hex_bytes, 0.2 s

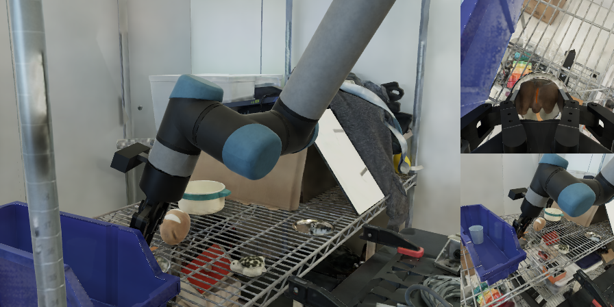R -155 302 675, -37 93 6, 17 0 99, 47. Camera 368, 0 20 98, 100 0 0

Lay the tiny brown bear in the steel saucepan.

7D480184C800800800EA5
